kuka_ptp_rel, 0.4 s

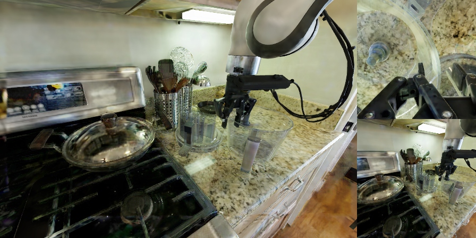R joints 1 8 14 -133 -1 141 32, 497 146 122, -1 3 -100, 27 96 2, 44. Camera 199 507 365, 78 -42 -46, -47 -88 0

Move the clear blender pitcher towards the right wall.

PTP_REL {A1 -0.19, A2 -0.11, A3 0.19, A4 0.03, A5 0.08, A6 -0.10, A7 -0.29}
GRIP(0.0)
